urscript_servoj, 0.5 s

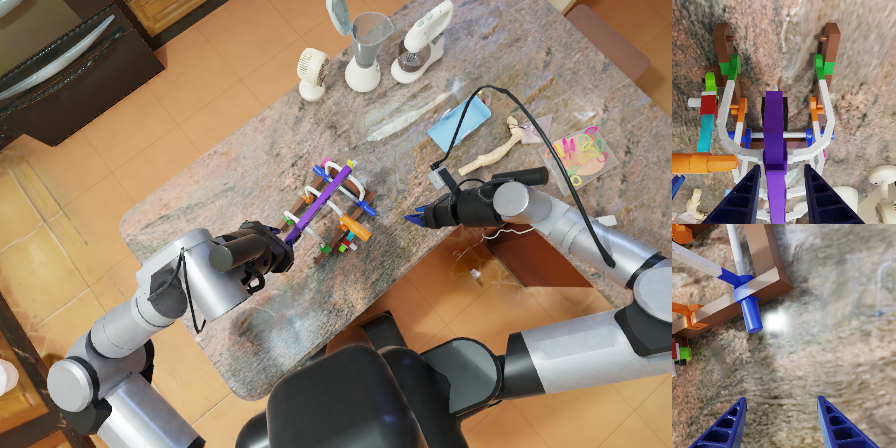R joints -73 -120 98 -117 -151 34 -123, 298 -341 91, 41 49 -77, 17 -87 -46, 46. L joints -89 45 -45 -108 89 91 -109, 361 -25 219, 15 -30 -94, 90 44 1, 31. Camera 223 -84 960, 15 -7 -99, -43 -90 0
servoj([-1.2810, -2.1012, 1.7138, -2.0460, -2.6277, 0.5863, -2.1464]) # right
rq_move(141) # right
servoj([-1.5616, 0.7919, -0.7837, -1.8847, 1.5476, 1.5861, -1.9109]) # left
rq_move(179) # left

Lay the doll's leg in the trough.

servoj([-1.1498, -2.1682, 1.6082, -2.1178, -2.3942, 0.4147, -1.7478]) # right
rq_move(140) # right
servoj([-1.3611, 1.0317, -0.7315, -2.0489, 1.5775, 1.4878, -1.7878]) # left
rq_move(168) # left
